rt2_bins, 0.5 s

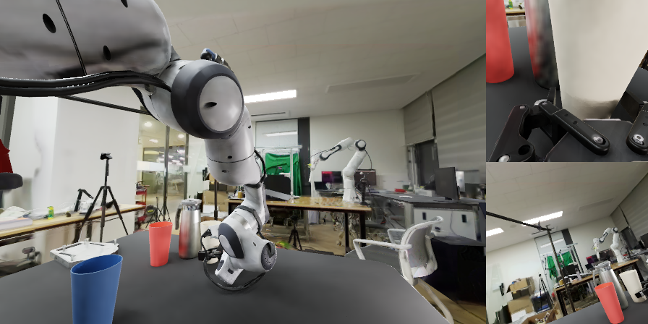R 706 110 37, 42 87 -26, 90 -43 0, 87. Camera 82 -324 340, 91 42 8, 42 -91 1

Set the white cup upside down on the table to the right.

0 127 128 128 128 128 128 1
